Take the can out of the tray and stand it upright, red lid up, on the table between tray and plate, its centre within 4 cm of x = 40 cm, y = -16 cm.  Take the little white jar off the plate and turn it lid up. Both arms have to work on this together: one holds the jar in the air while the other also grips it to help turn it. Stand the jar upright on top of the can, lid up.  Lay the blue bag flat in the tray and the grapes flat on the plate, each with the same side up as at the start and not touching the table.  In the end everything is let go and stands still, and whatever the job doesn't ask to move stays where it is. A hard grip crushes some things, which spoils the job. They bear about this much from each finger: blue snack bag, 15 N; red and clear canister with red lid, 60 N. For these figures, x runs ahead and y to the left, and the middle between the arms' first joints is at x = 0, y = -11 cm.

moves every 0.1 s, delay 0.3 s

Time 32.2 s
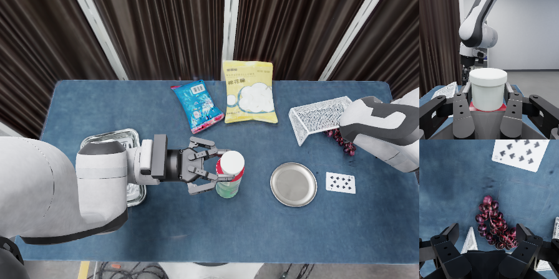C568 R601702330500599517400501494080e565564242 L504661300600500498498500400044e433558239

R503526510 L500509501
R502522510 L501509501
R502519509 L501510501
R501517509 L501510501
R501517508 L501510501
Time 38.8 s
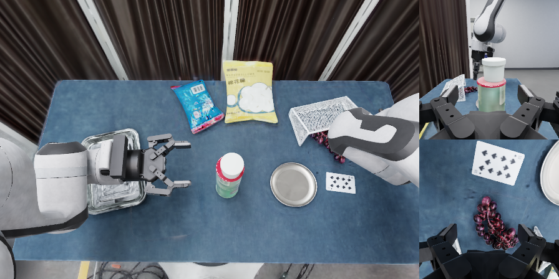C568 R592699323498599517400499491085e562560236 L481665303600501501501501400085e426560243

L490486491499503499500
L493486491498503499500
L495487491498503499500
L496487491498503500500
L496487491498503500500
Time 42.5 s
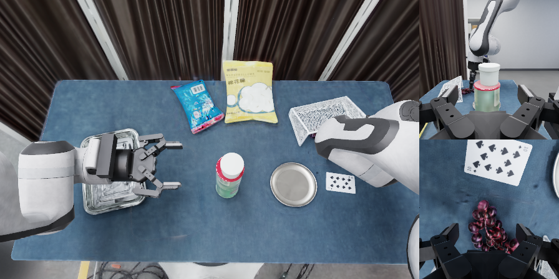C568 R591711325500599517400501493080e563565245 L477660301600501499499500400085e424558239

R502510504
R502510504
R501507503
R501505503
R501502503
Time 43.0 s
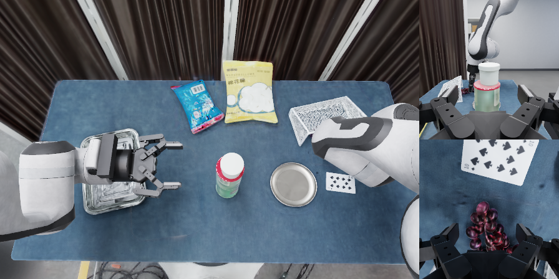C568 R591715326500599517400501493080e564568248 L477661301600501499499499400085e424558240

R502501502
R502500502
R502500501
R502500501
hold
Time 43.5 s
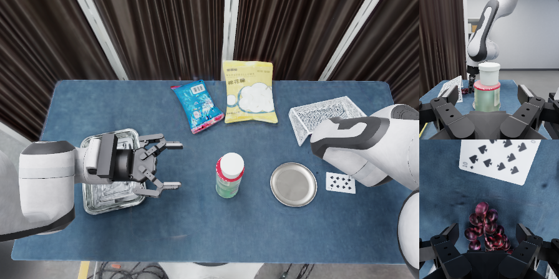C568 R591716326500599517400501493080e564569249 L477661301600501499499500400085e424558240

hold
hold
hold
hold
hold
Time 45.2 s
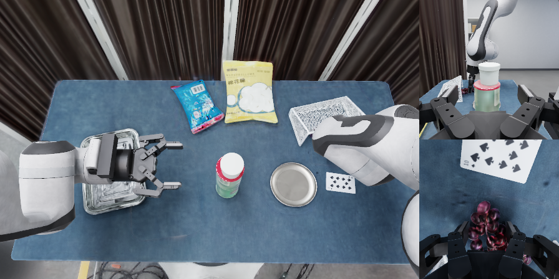C568 R591716327499598518400500494050e565569249 L477661301600501499499500400085e425558240

R500501499
R500501499
R500501499
R500501499
R499501499
R500498498
R500496496
R502492488
R504487480
R507483466
R508478454
R505479459
R498475457501497500490
R490472455501494500490
R487476461501494500490
R476476463501492500490
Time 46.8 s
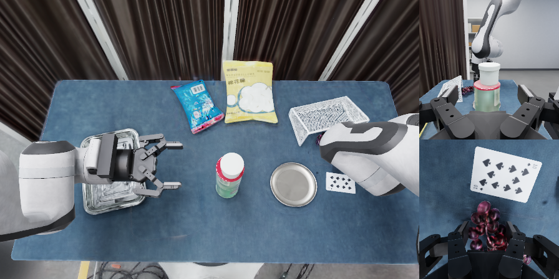C568 R595713317499599516400500495050e565565243 L477661301600501499499500400085e425558240

R467477467501490500490
R463478469501489500490
R457482472501488500490
R454486474501488499490
R452490476501488499490
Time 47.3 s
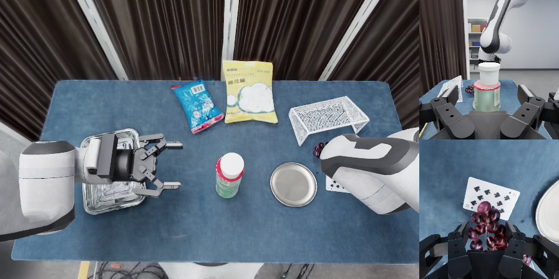C568 R588708308497599516401500486050e563559235 L477661301600501499499500400085e425558240

R462492480501490499490
R468495482500491499490
R474496484500493499490
R477498485501493499490
R479498486501494499490
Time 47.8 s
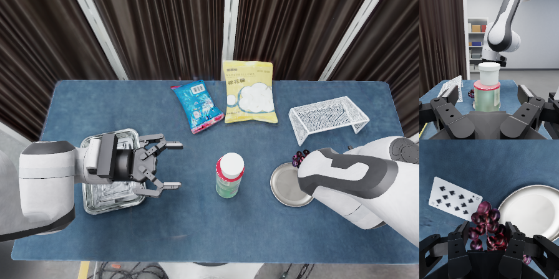C568 R573706303495599516404499472050e559556229 L477661301600501499499500400085e425558240

R482498486501495499490
R485497488501495499490
R488498489501496499490
R489498489501496499490
R490499489500497499490
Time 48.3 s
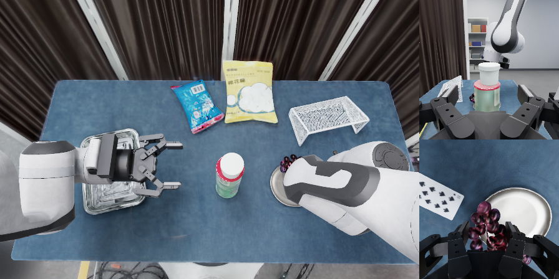C568 R565707301494599516406499465050e557556228 L477661301600501499499500400085e425558240

R490500489500497499490
R492500490
R494499491
R496499492
R498499492
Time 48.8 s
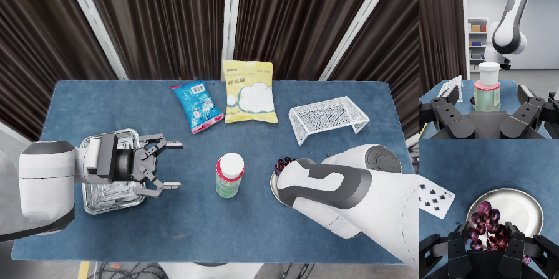C568 R562707300493599516407499462050e556556228 L477661301600501499499500400085e425558240

R498499493
R498499493
R498498493
R499497495
R500497497
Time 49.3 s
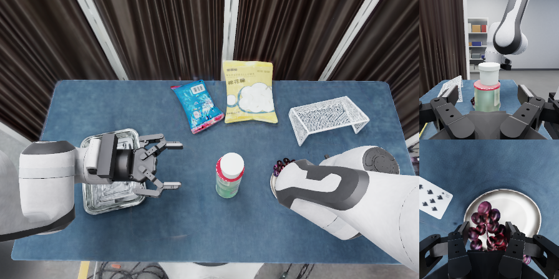C568 R561708299493599516408500461050e556555228 L477661301600501499499500400085e425558240

R501496499
R501497500
R501498500
hold
hold
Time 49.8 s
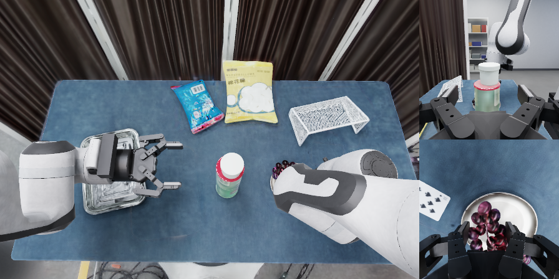C568 R560708298494599516408500461050e555555227 L477661301600501499499500400085e425558240

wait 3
R499503501
R499506501
R499511502
R499517503
R499522505
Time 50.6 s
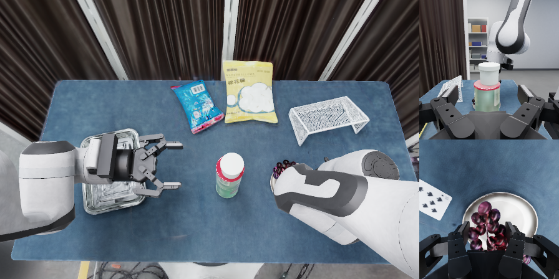C568 R561707298494598516408501461049e555555227 L477661301600501499499500400085e425558240

R500524507
R502521509500499500522 L499501502500499501500
R503518510500500501522 L499503504500499502500
R503513510501500501522 L497506511499498506500
R502509510501500501515 L496509518498497509500
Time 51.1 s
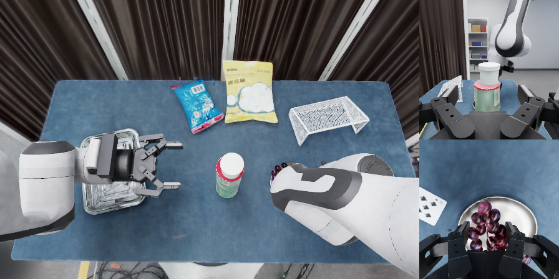C568 R560711296494599515408500461049e555556230 L477661301600501499499499400085e425558240

R501506509501500500506 L495511526498497513500
R501505508 L495510530497496515500
R501497507 L495510532497496516500
R501490506 L495509532497496516500
R497476509501499500500 L495510532497496516475
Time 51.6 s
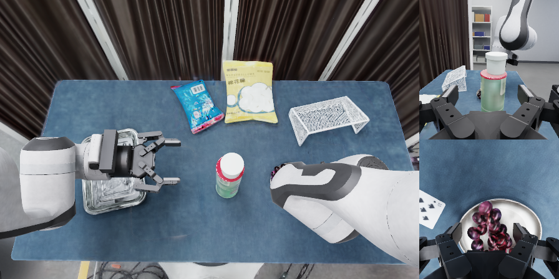C568 R560713297493599515408500460072e557558233 L475666306599511501502497400085e425558239

R493463512501497501500 L495511531497496517475
R485457517501494501500 L495511529497496516479
R480455520501491500500 L496510526497497515488
R481462518501491500500 L496508520498498512500
R479469523501488499500 L496508518498499512500
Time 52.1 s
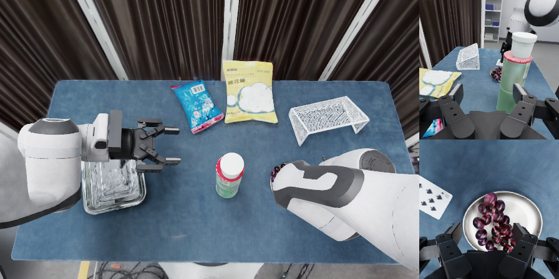C568 R560706301494598517410501457072e555555228 L472672319594534507510494401062e427558239

R478475528501485499500 L495510519498499513500
R479481529501485499500 L495510518497499512500
R477486533501483498500 L496510519497499512500
R476489536502481498500 L496512520497499513500
R476492536501482498500 L496513520497499512500
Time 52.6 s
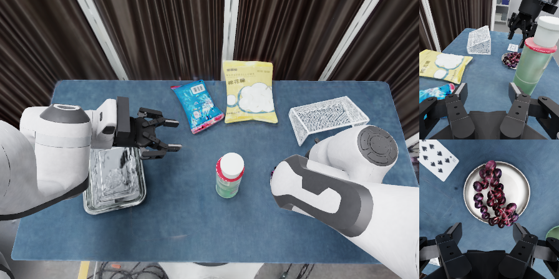C568 R553694308492598519417504444072e553552218 L470675326588547510515493401060e429558239

R474496539501481498460 L496514522497499512500
R473499542501480497460 L495516523497499513500
R475501541501481498460 L495516522497499512500
R474504543501480498460 L495516523497499512500
R473506544501480498460 L495516524496499513500
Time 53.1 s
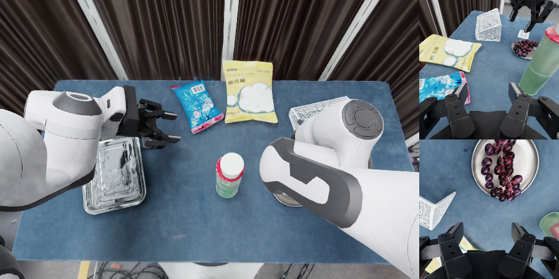C568 R544687319490597522431509428063e552553220 L469678333580559512520493402060e431558240

R475507542501481497460 L495516523497499512500
R473509544501481497469 L495516524497499512500
R472511545501480497478 L495517524497498513500
R474512543500481498487 L495516523497498512500
R474513545501480498500 L495516524497498513500
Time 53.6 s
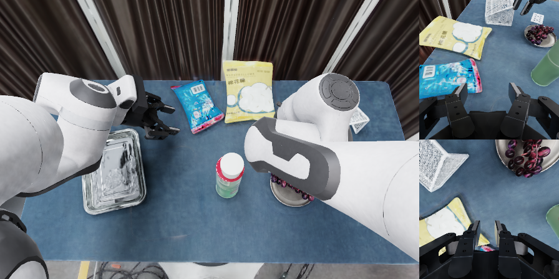C568 R534685332487596524451514414017e551556228 L467682340570571513524493403060e434560243

R474513547501480498500 L494516525497498513500
R475513545501481498500 L494516524497498512500
R474515546501481498500 L494517525497498513500
R473516547502480498499 L493519524497498513500
R474516545502481498499 L493519523497498513500
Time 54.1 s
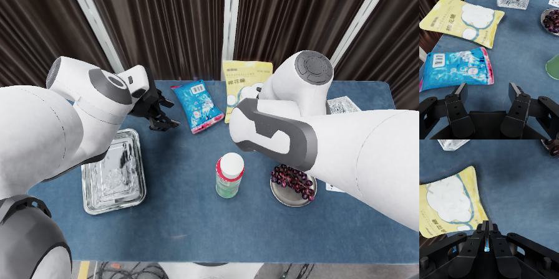C568 R523686347484596523475519405001e550561239 L465687348557581513529494405060e437563248

R474518546502481498499 L494521523497498513500
R473520547502480498499 L494523523497498514500
R476520544501482498499 L494522521497498513500
R477524543501482498499 L495523521497497513500
R480526540501483498499 L494521520498497512500
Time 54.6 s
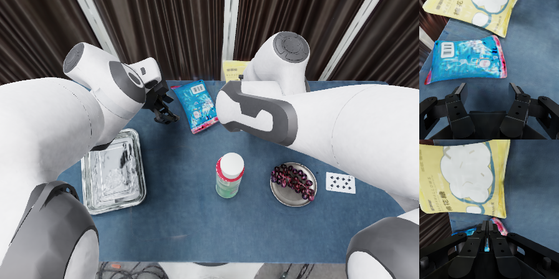C568 R513688360481595523499524403001e549569250 L464692355544589511533496406060e441567252

R483526537502484498499 L494520518498498511500
R486525533501487499499 L494517516498499509500
R490522529501489499499 L494515514499499508500
R493520525501491499499 L494512513499499507500
R495517521500493499499 L495510512499499507500
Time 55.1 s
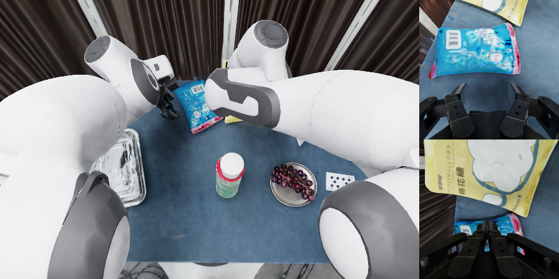C568 R505693370479595522518526405001e547578259 L463698359533594510536497407060e446572256

R496515518500494499499 L495509510499499506500
R497514517500495499499 L496508509500499506500
R497514516500495500499 L496508509500500505500
R498514515500495500499 L495508508499500505500
R499514515500496500499 L495507508499500505500
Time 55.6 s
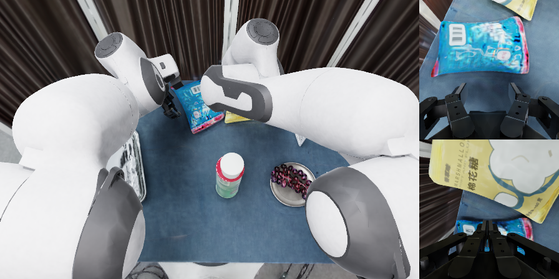C568 R502698375478595521528527408001e547584264 L463701362527596509538498408060e449575259

R501512513 L495506507499500504500
R502510511 L496505506500500503500
R503508509 L496504505
R503507508 L496503504
R503506507 L496503504
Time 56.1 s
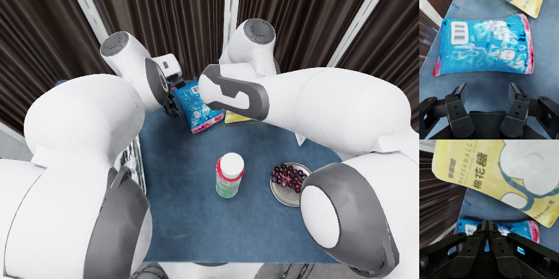C568 R500700378477595521532528410001e546588266 L463703363524597509539499408060e450577260

R503504505 L496503504
R503502503 L498503503
L499502502
hold
R499498498
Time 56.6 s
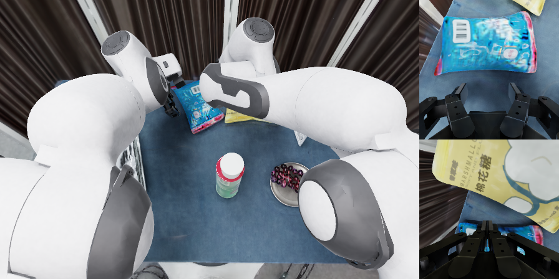C568 R500702380477595521533528410001e547590267 L462703364523597509539500408060e450577260

R499499498
R499499498
R500499498
R501499498
R501499498
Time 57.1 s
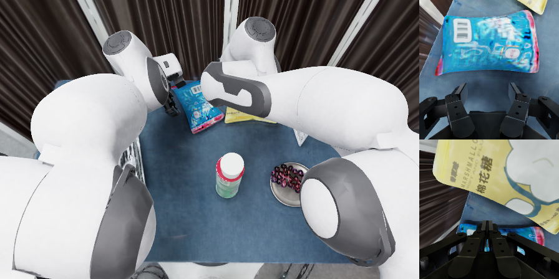C568 R500702380476595520533528410001e547591268 L462704364522597509539500408060e450578261

R501499498
R501499498
R501499498
R501499498
R501500498
R501500498
R501499498
R501500498
R501499498
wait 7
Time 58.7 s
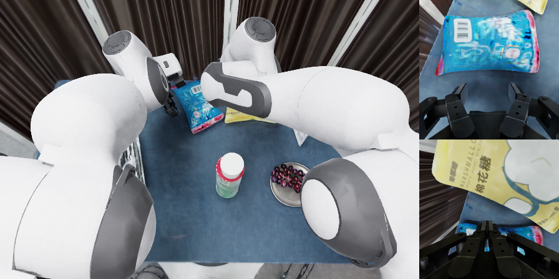C568 R501702379477595520533527410001e547590267 L462704364522597509539500408060e451578261

R498504501 L500503499
R498508500 L500506498
R496517500 L501516498
R495524500 L501523498
R495522502501499500499 L502523499
R494524505 L502525500
R494523507 L502523502
R494521508 L502521503500499498500
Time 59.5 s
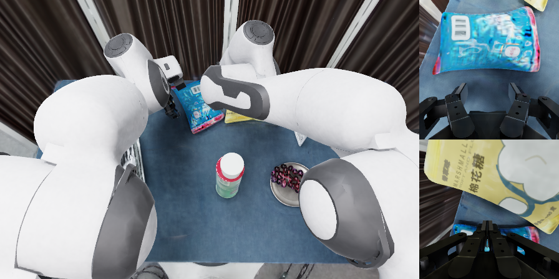C568 R501705378477596519534526409001e547591268 L462706364521597509539500408060e451579261

R494518509 L502518504
R494517510503500501499 L503516505
R495515510503500501499 L504514507
R495514511503500501499 L504513507
R495513511503500502499 L504512508
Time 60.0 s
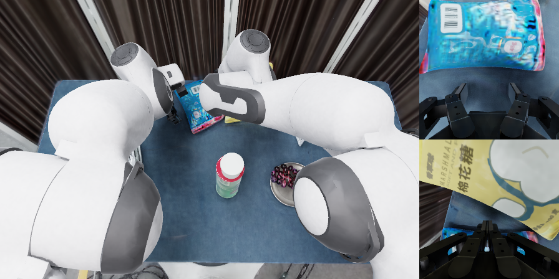C568 R500711376478596518534525409001e546593269 L461712362520598508539500408060e452581263

R495512511503500502499 L503511508
R495511512503500502499 L503511509501500497500
R496511512503500501499 L503510509501500497500
R496509512503500501499 L503509508501500497500
R495508512503500501499 L503508508501501497500
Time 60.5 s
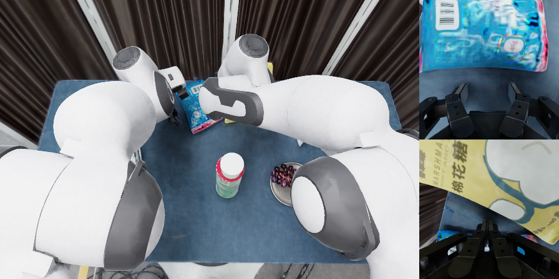C568 R499713376478596518534525409001e546595270 L462715362520598508540499408060e452583264

R495507513503500502499 L503508508502501497500
R495507513503500502499 L503507508502501497500
R495507513503500502499 L503507508501501497500
R496507511 L502506506
R496505508 L501504505
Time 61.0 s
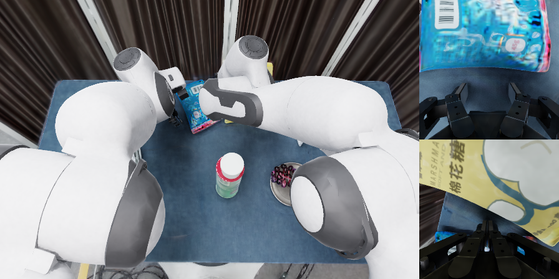C568 R499714376478596518534525409001e546595270 L462716362520598508540500408060e452583265

R497503505 L501502503
R498501502
R498501501
hold
hold
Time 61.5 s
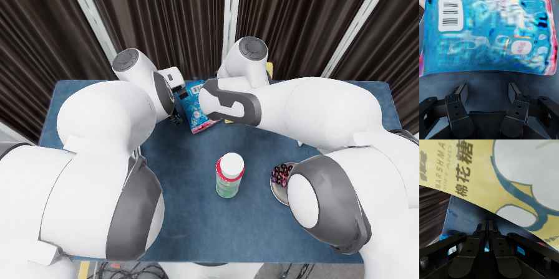C568 R499716379477595520533527410001e545598271 L462717364522597509539500408060e451585266

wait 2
R500499499 L501499498
R500497499 L501497498
R499495499 L501495499
R500493499 L501493499
R499493498 L503494500
R499494497 L504495501
R497495496 L507497502
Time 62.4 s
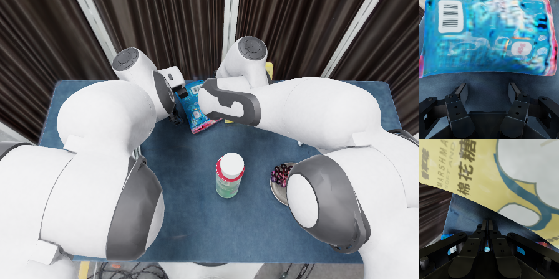C568 R498716379477595520534528410001e545598271 L463717364522597509539499408060e451585266

R496496495 L509498503
R495496494 L510499503
R494496494 L510499503
R493496493 L510499503
R492496492 L511499502
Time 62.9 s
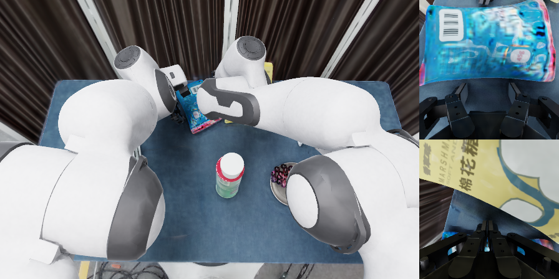C568 R497715379476595521534528410001e545598271 L465717365523597509538499408060e452586266

R491496492 L511498502
R491496491 L512498502
R490495491 L512498501
R490495491 L512497501
R490492491 L512494501
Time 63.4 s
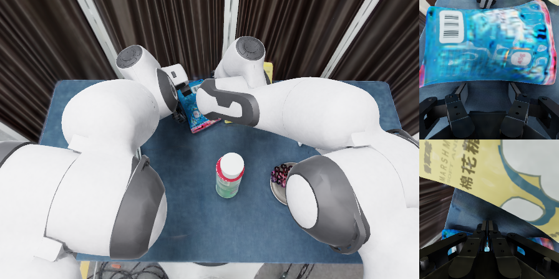C568 R496715379476595521535528410001e545598271 L465717366523597509538499408060e452586267

R490489491 L511490501
R490482490 L511483501
R489475490 L510475500
R482469486 L504469496
R476465480498502499499 L497464491
R464467471497503499499 L485466482499501502500
R456471462496504499499 L476469474
R460478461496503499499 L480475473499502501500
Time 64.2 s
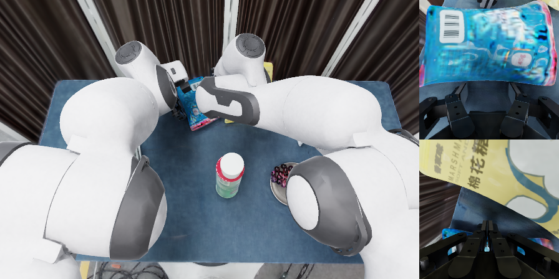C568 R496712380476594523535530411001e544597271 L465714368523597509539500408060e452585266

R459482457496504499499 L479479470499503500500
R458485455496504499499 L478482468500504499500
R463487458496504499499 L482483471500504499500
R460487456497504500499 L480484470500504499500
R459487456498505500499 L479484469501504499500
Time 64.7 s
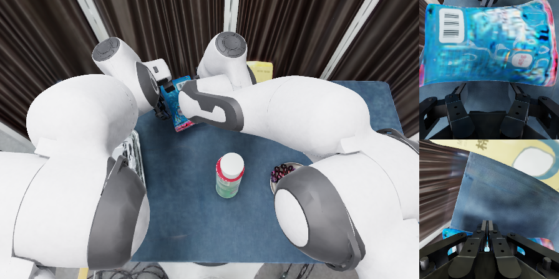C568 R484706376477594523533530410001e539593267 L452709363521597508538500408060e447579263

R464488459498505500499 L484484472501503499500
R463488457498505499499 L483484469501503500500
R462488455499505499499 L482484468501504500500
R467488458499505500499 L487484471502503500500
R466489456499505500499 L486485468502504499500
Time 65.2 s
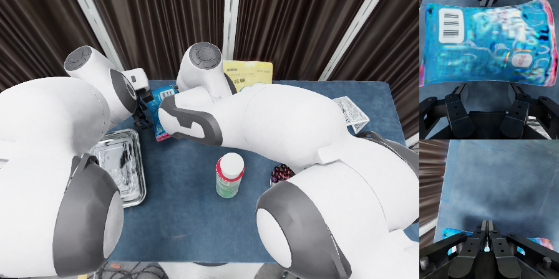C568 R470705367477595522530528409001e532590264 L439708355522597507535498406060e442575260

R465489453499505500499 L485485466502504499500
R470489457499505500499 L490485469502503499500
R469489454499505500499 L489485467502503499500
R469489452499505500499 L489485464502503499500
R473489456499505500499 L494485468502503499500
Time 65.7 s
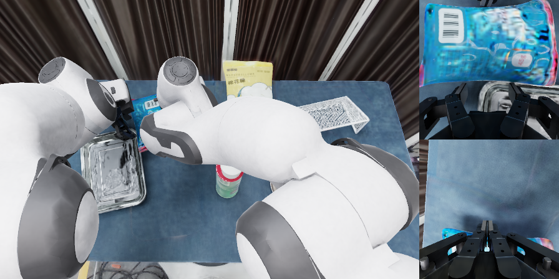C568 R458705357478595522528528408001e526587260 L427708347522597505532498405060e437571257

R472491453499505500499 L493487465502503499500
R472492451499505501499 L492488463502504499500
R475492454500505501499 L496488466502503499500
R475494452500505501499 L495490463502503499500
R474495450500505501499 L495491461502503499500
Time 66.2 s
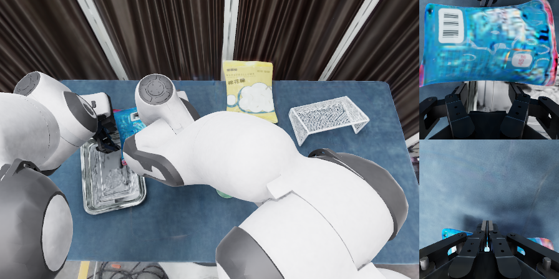C568 R448705346480595523525527407001e520585255 L416708337522597505529498404060e432567254

R478495453500505501499 L499491465502503498500
R479495453500505501499 L499492464502503498500
R481494456500505501499 L502492467502503498500
R483494459499505501499 L504491470502502498500
R485493464499504501499 L506491473502502498500
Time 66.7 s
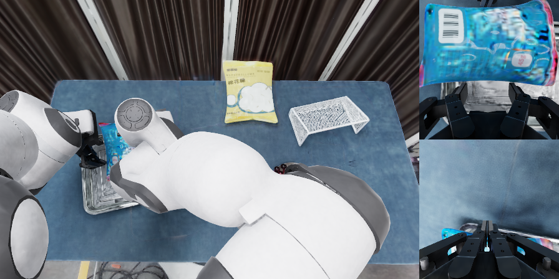C568 R439707334480595523522528406001e514583250 L406710326521598504525498403060e428565250

R488492468500504501499 L509490477503501498500
R490491472500504501499 L511489481503501498500
R492491475500504501499 L513489483502501498500
R493491476500504501499 L514489485
R494490478500504501499 L515489486
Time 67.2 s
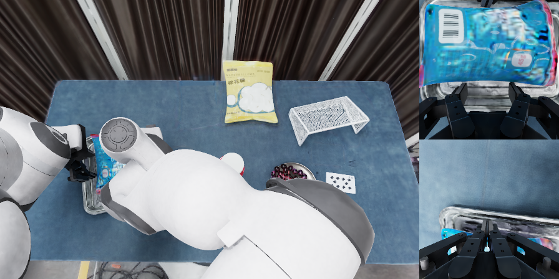C568 R433709325481595523520527406001e509583246 L400711317521598503523498403060e426563248

R493490478500503502499 L515489486502501498500
R493490478500503502499 L514489486502501498500
R494490480500503502499 L515489488502500498500
R495489482500503502499 L517489490502500498500
R497489484500503502499 L518489492
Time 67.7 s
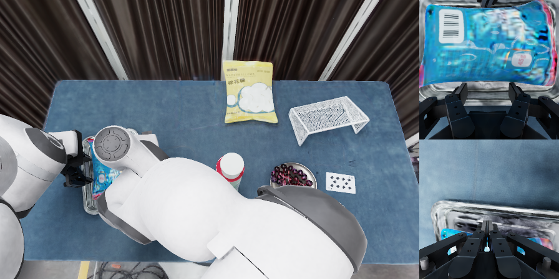C568 R431710321482595524519527406001e507583243 L398712314521598503522498402060e425563247

R498488486500503502499 L519488493
R498488486500503502499 L519488494
R498488486500503501499 L519488494
R498488486500503501499 L519489494
R498488486500503501499 L519489494
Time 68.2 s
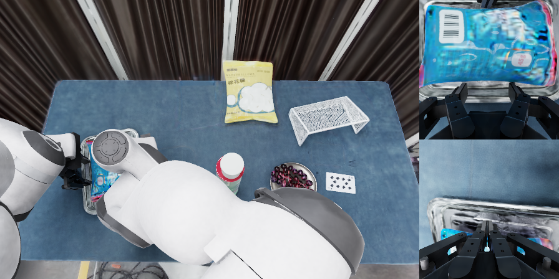C568 R430711320482595524519527406001e507583243 L397712313521598503521499402060e424562247

R498488486500503502499 L519489494
R498488486500503502499 L519489494
R498489486500503502499 L520490493
R499490486500503502499 L520491493
R500493486500503502499 L522494493
R501495485500503502499 L523497493
R503498486500503501499 L523499493
R503499486 L523501493
R504499487500503502499 L519502493
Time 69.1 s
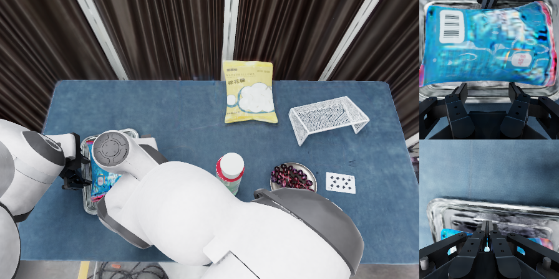C568 R430711319482595524519527406001e507583243 L398712312522598504522499402060e424562247

R505498488500503502499 L515502493
R508498490500502502499 L509502493
R512498492499502502499 L503502492
R515497494 L499501492
R518496496 L496500492
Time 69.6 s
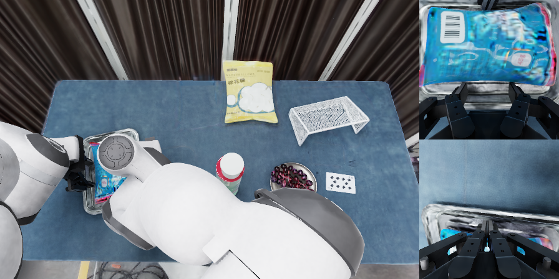C568 R432713319482595524519528406001e507583243 L400714312523597504521499402060e425563247

R519493496 L496497492
R521490497 L496494493
R521482497499502499540 L495486493500500500510
R520475497499502499540 L494478493500500500510
R514462499499502499540 L486465494500501500507
